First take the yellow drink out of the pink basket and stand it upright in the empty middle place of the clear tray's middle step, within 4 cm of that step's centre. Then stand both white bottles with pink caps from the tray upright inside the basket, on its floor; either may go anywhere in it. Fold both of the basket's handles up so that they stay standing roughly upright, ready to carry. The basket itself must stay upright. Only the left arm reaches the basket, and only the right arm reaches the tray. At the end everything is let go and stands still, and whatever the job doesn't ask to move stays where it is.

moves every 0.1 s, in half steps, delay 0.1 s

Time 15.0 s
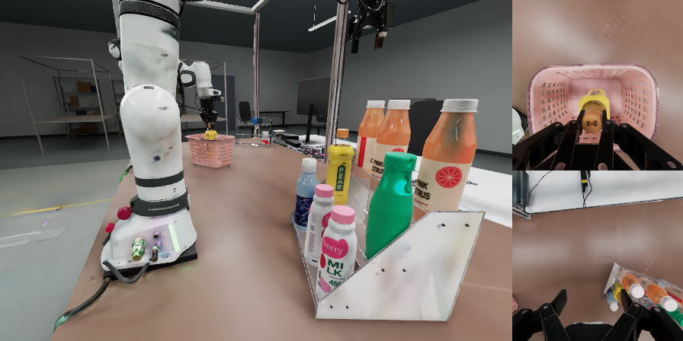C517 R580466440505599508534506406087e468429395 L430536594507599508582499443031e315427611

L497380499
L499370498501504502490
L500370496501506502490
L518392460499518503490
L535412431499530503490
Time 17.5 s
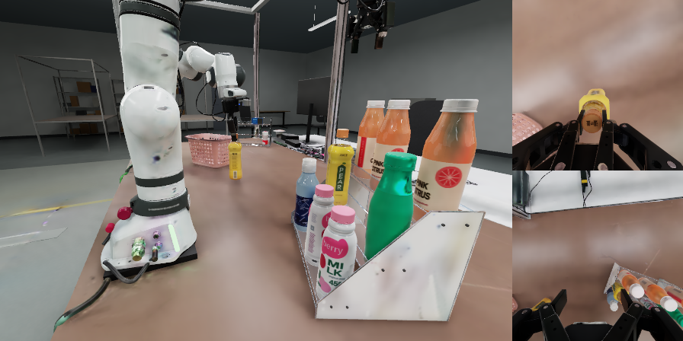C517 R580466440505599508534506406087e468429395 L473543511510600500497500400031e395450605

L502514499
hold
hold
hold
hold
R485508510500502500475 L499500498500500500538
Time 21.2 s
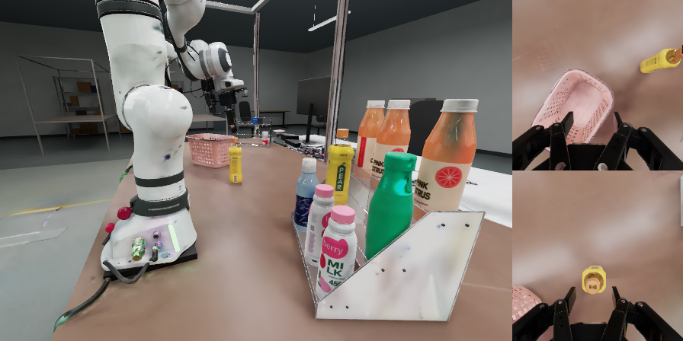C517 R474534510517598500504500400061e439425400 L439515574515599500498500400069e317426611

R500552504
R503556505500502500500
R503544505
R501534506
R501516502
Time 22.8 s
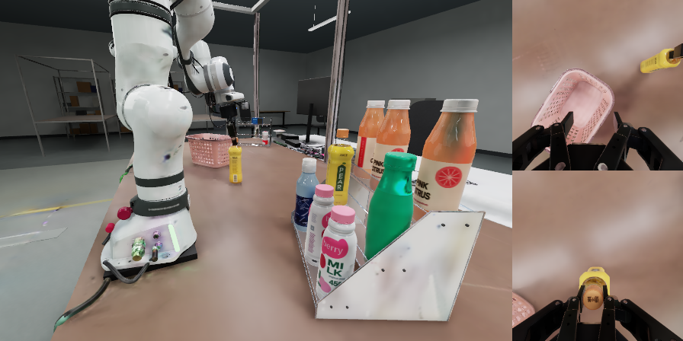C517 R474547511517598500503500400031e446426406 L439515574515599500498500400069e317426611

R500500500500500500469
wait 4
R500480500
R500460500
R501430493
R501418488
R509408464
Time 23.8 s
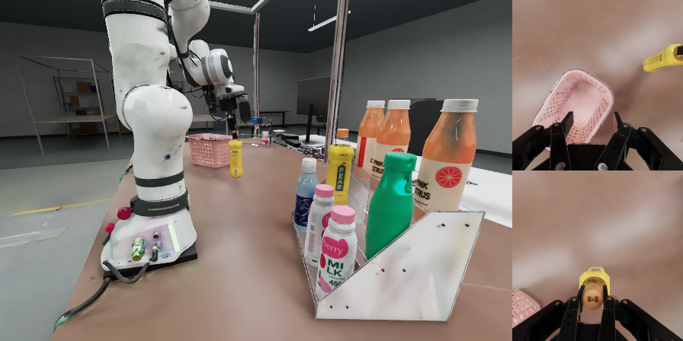C517 R474537511518598501503500400031e441425401 L439515574515599500498500400069e317426611

R518406442498502501490
R529420411
R533440396
R539460386
R539460386501500502490
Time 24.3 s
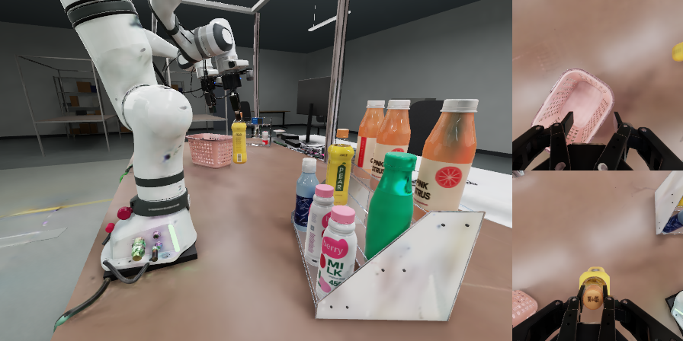C517 R481517492518598500501499400031e425425384 L439515574515599500498500400069e317426611

R536460385
R534460386501502502490
R536462385
R537460387
R541460385
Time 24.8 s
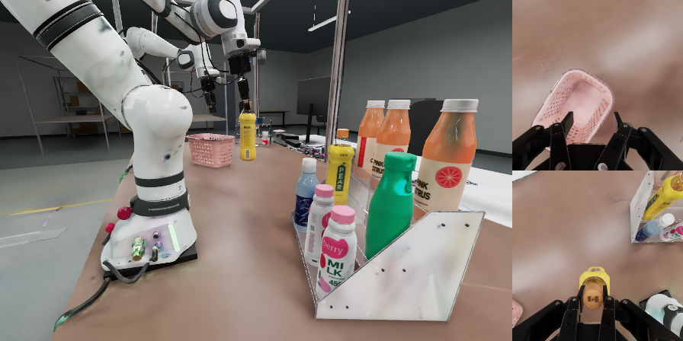C517 R491507465518598500500500400031e411430367 L439515574515599500498500400069e317426611

R539460386
R539460386500502500490
R541460385
R543460386
R544462388
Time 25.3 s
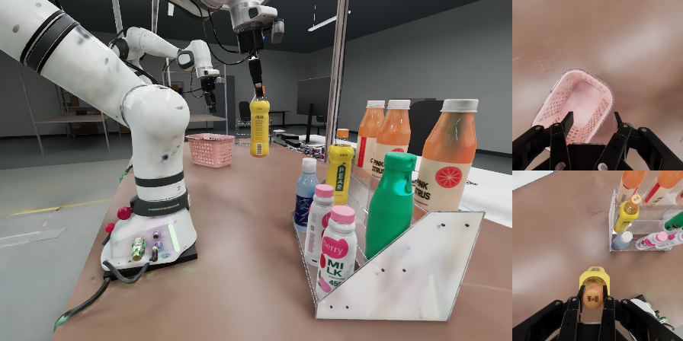C517 R503495433518598501499501400031e400439355 L439515574515599500498500400069e317426611

R550466390
R556470389497502499490
R565478393
R569482398
R578490402
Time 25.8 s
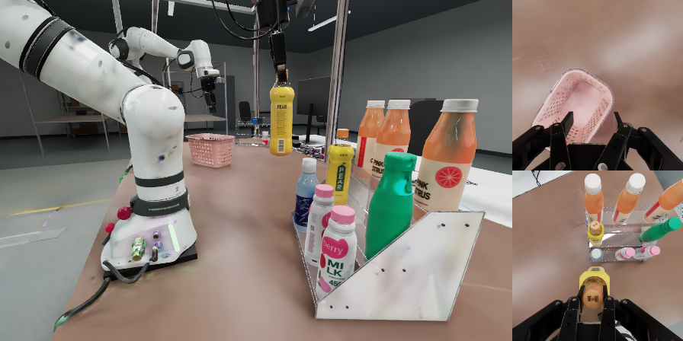C517 R517487404518598500497500400031e398441355 L439515574515599500498500400069e317426611

R584494406
R585502415
R584504422
R572506439
R560504450
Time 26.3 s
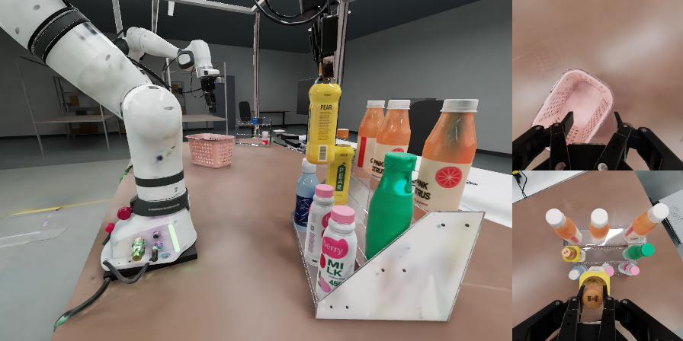C517 R536487383518598500497500400031e407434358 L439515574515599500498500400069e317426611

R539502467
R529500474
R514500488
R507498496
hold
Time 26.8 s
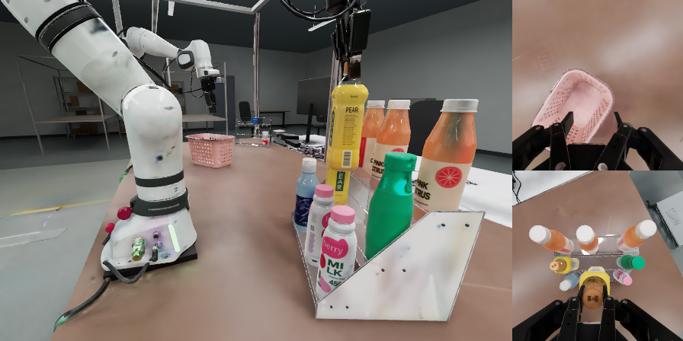C517 R546488375518598499497500400031e415430360 L439515574515599500498500400069e317426611

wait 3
R517502498
R533506494
R551520490
R555530493503498501490
R538554494
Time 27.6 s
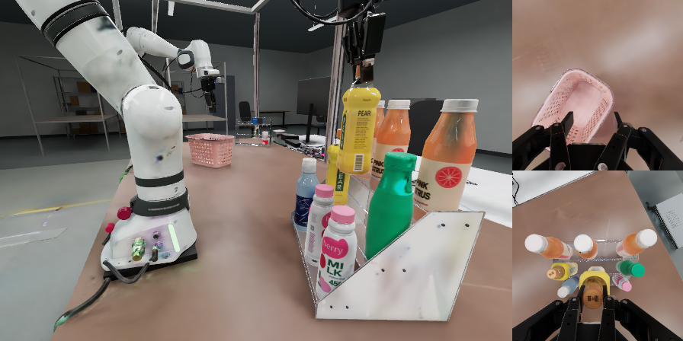C517 R553491373518598499498499400030e420428362 L439515574515599500498500400069e317426611

R519570497
R503580501
R502578499
R501578497
R504578498
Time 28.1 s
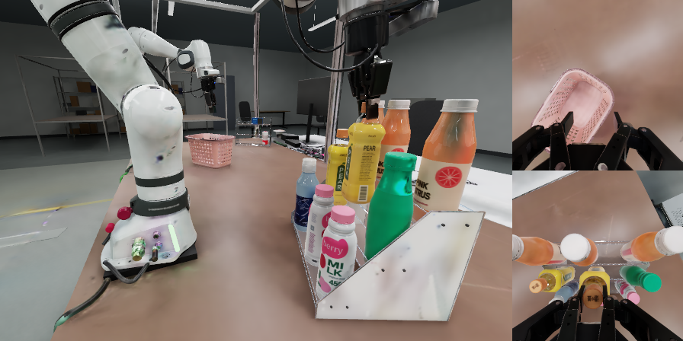C517 R557509373518598500499501400030e426427364 L439515574515599500498500400069e317426611

R502566499
R502554499
R501538497
R501530497
R501514497
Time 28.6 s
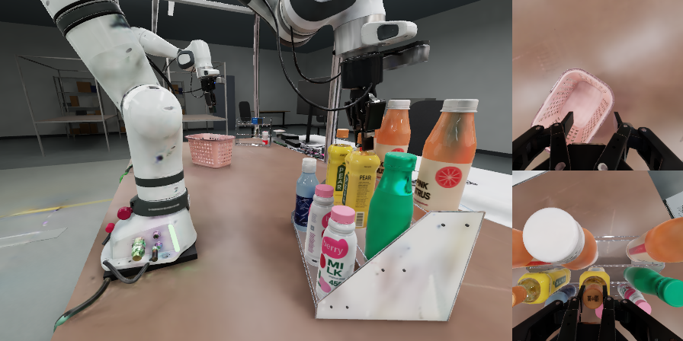C517 R557523373518598500498501400030e429426365 L439515574515599500498500400069e317426611

R499504498
hold
hold
R499502498500500500538
R499500498500500500538
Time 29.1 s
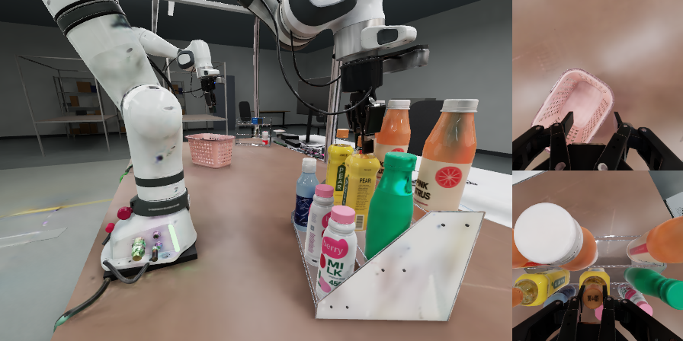C517 R557524373518598500498501400030e430426365 L439515574515599500498500400069e317426611

R499500498500500500538
R500500500500500500529
R494482501500500500520
R489466501500500500511
R466454495
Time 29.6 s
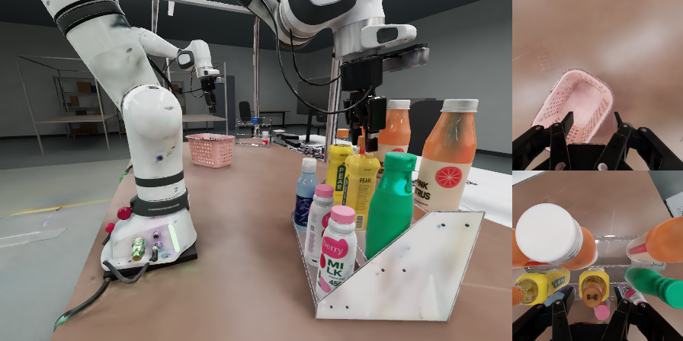C517 R557523373518598500499501400067e428426365 L439515574515599500498500400069e317426611

R447458489
R420492484
R407522480499500503500
R432566485
R467582492
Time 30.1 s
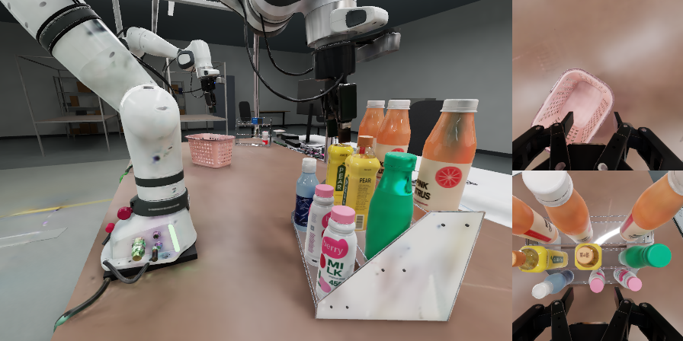C517 R540520369517599500499500400068e412431361 L439515574515599500498500400069e317426611

R496584500
R502570499
R504544498
R502534499
R502516499
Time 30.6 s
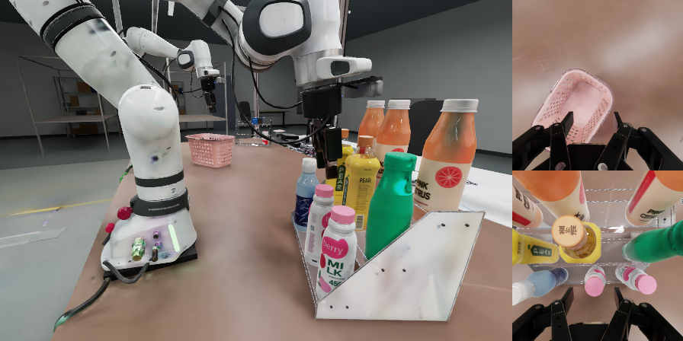C517 R537538369516599500499500400068e414430362 L439515574515599500498500400069e317426611

R503504496
R503498496
hold
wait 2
R500516500
R498534501
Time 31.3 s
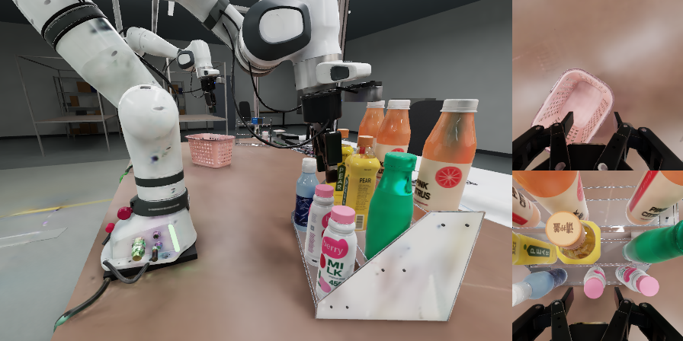C517 R537539369517599500499500400068e415430362 L439515574515599500498500400069e317426611

R499550503
R499550503
R501540502
R501532502
R502516499
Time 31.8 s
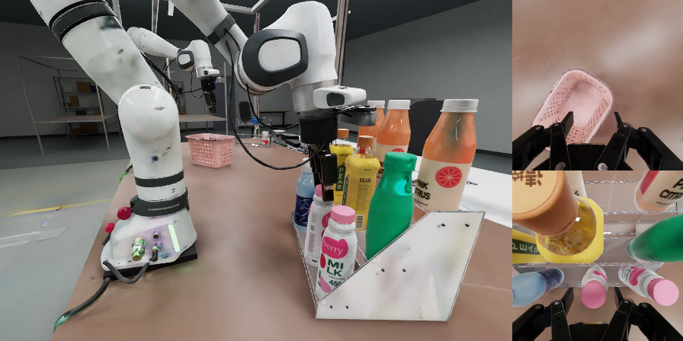C517 R537550369516599500499500400068e421427364 L439515574515599500498500400069e317426611

R502504499
hold
hold
hold
hold
R499500503501500502460
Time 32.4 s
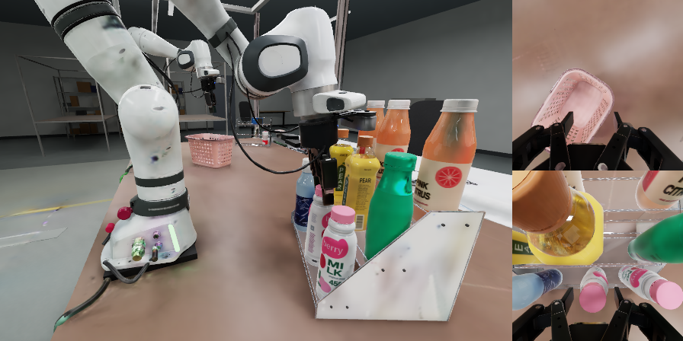C517 R537551369517599500499500400068e423427365 L439515574515599500498500400069e317426611

R498500501501500502460
R501500502500500500460
R503500501500500500460
R501500502500500500460
R500500500500500500460
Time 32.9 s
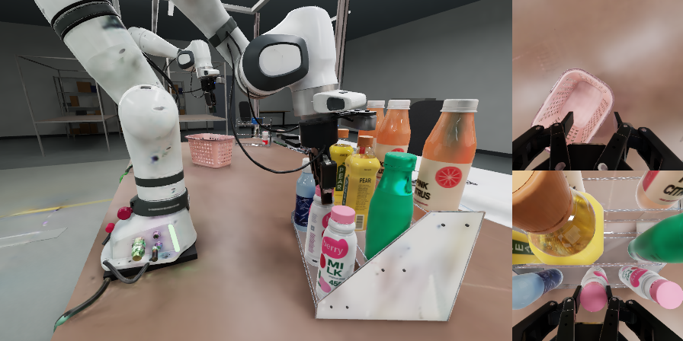C517 R537551369516599500499500400043e423427364 L439515574515599500498500400069e317426611

R500500500500500500460
R500500500500500500460
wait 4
R500480500
R500462500
R499430498
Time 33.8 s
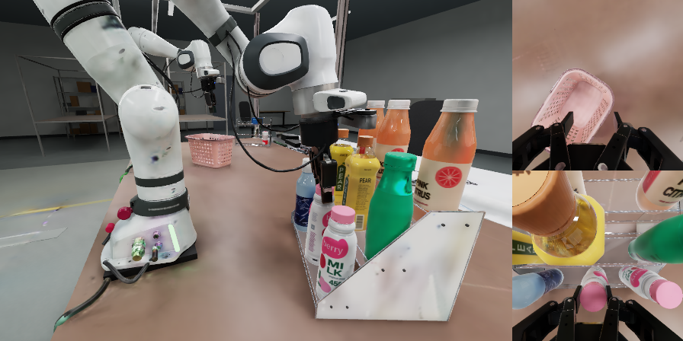C517 R537549369516599500499500400042e421428364 L439515574515599500498500400069e317426611

R496416497
R487396509
R478388518
R447416549499498503490
R423452573499496503490
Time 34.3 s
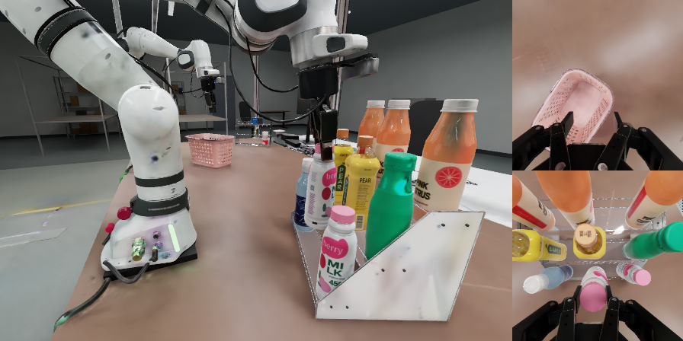C517 R534525373516599500499500400042e406434360 L439515574515599500498500400069e317426611

R409486595500492500490
R411490594501490497490
R417496598500490500490
R424498603500490500490
R438502612500490500490
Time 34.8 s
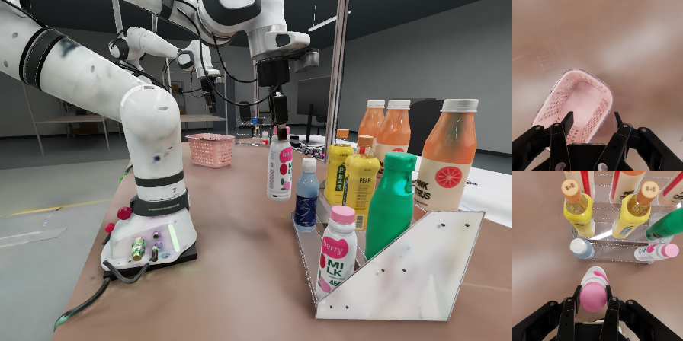C517 R514521394516599502507500400042e389447355 L439515574515599500498500400069e317426611

R443504614500490500490
R452508618500490500490
R461510623500492500490
R466512623500492500490
R466510623498490501490
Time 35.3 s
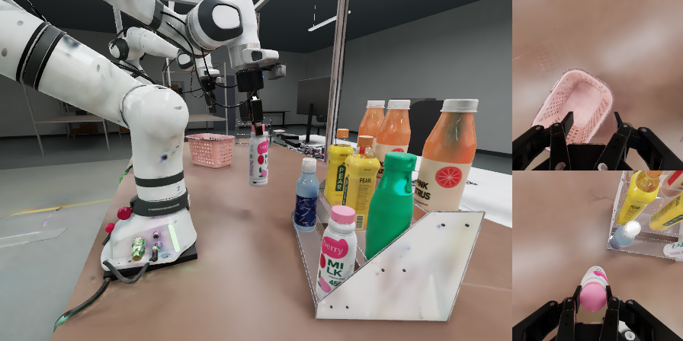C517 R499523427516599503518500402042e395445351 L439515574515599500498500400069e317426611

R464508624500490500490
R464510624500490500490
R464512624500490500490
R465510621500490500490
R466508623500490500490
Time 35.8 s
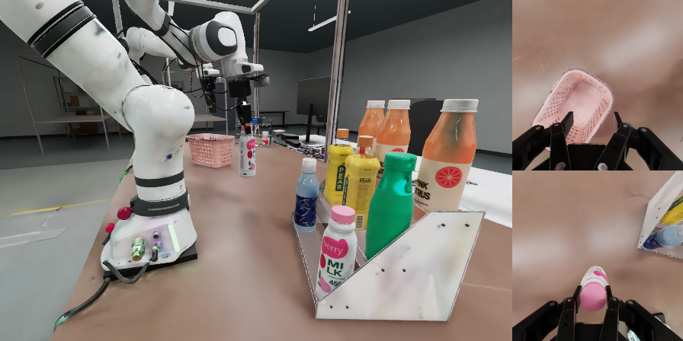C517 R489527459515599504528500404042e411432362 L439515574515599500498500400069e317426611

R466510623500490500490
R465510625500490500490
R466510623500490500490
R468516619499490498490
R468524619499490498490
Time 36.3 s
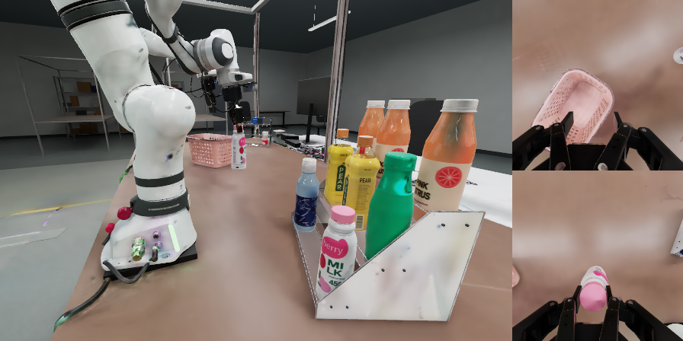C517 R479530491514599506537501407042e426425382 L439515574515599500498500400069e317426611

R477554597499494498490
R486574574
R498582539
R500572522
R504550504
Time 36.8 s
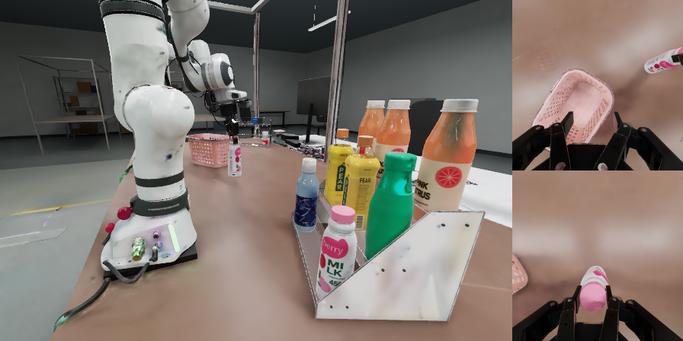C517 R473545510513599506541500409042e442425402 L439515574515599500498500400069e317426611

R505536502
R505514502
R505502502
R504498500
R504498500
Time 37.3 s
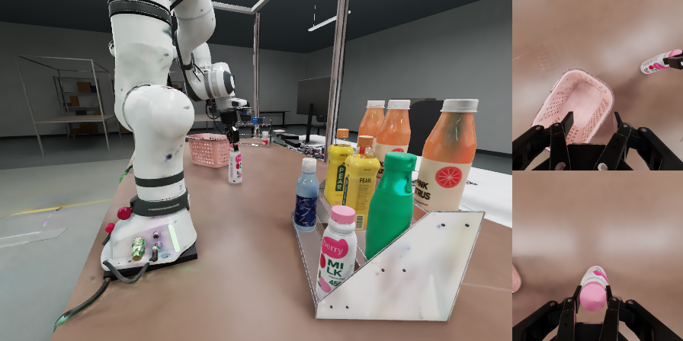C517 R473553510514599506541500409042e446426406 L439515574515599500498500400069e317426611

hold
hold
hold
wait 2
R500500500500498500526
R500500500500498500526
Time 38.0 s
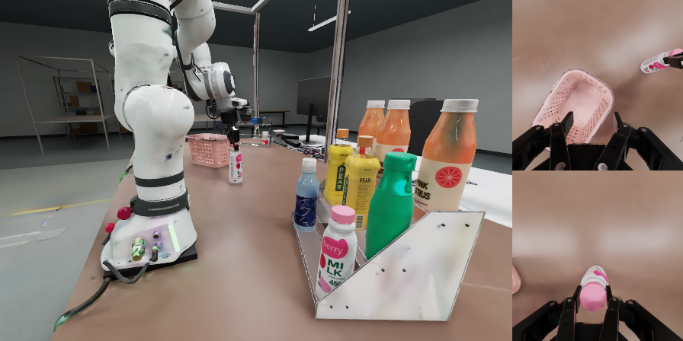C517 R474553510514599506541500409042e446426406 L439515574515599500498500400069e317426611

R499498498500500500526
R499498498500500500519
R499480498500500500510
R498460501
R500430496
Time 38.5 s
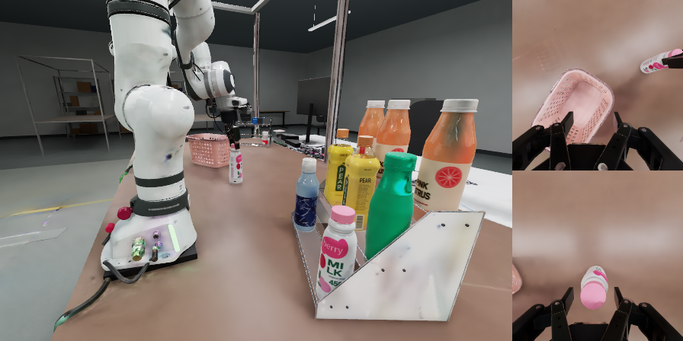C517 R474552510514599507541500409068e445426405 L439515574515599500498500400069e317426611

R501418488
R514426448500502500500
R530442413501504502500
R541472383501508502500
R542488380501510502500
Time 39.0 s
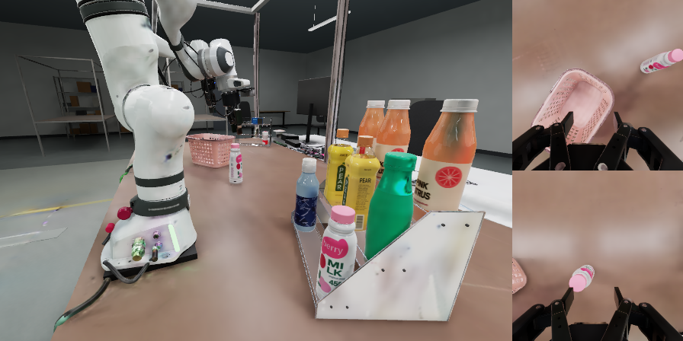C517 R478534501515599506539500408068e432424391 L439515574515599500498500400069e317426611

R542498380500510500500
R544492379500510500500
R541490378500510500500
R542490380500510500500
R542494380500510500500
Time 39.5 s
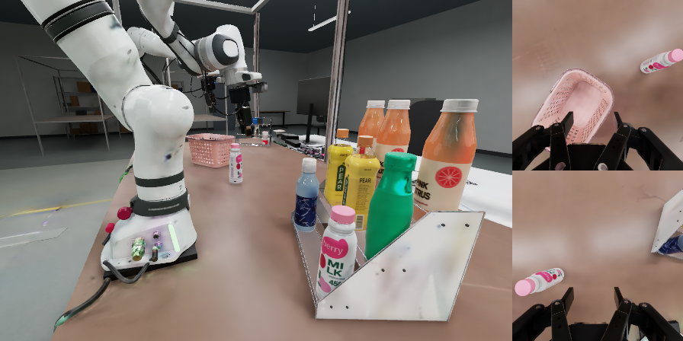C517 R489531469516599505530500404068e417427371 L439515574515599500498500400069e317426611

R544494379500510500500
R546492378500510500500 L510506484
R546490378500510500500 L520510468
R546490378500510500500 L535520442
R546492378500510500500 L543524431
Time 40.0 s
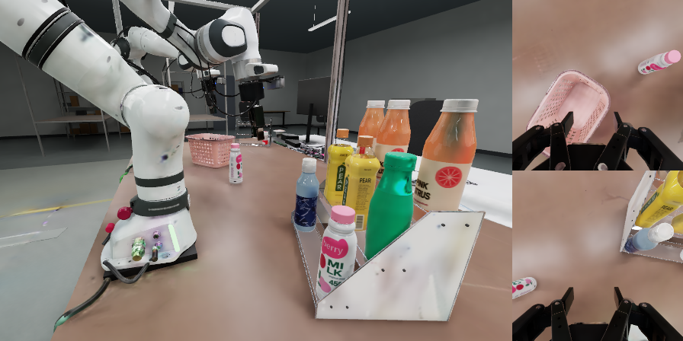C517 R502529435516599503518500402068e401437359 L441516569515599500498500400069e322425611

R546492378498510501500 L553528410
R546492378498510501500 L559530400
R546490378500512500500 L566534391
R545492376500510500500 L566536391
R545492376498510501500 L567534390
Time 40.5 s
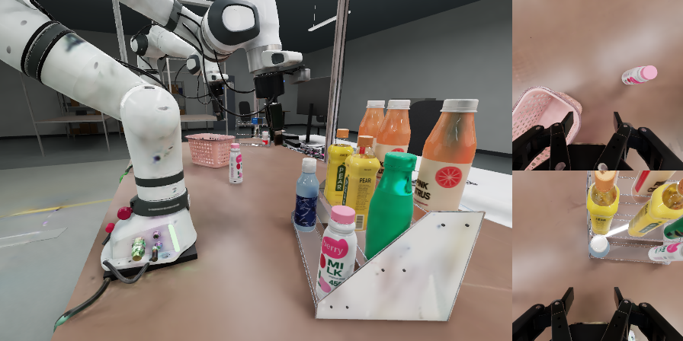C517 R514527404516599502508501400068e392442361 L455524545515599499498500400069e351425613

R546490378498510501500 L566534391
R549492379500510500500 L559538396
R550494378500508500500 L551542402
R549506379 L542540423
R549514381 L534540438
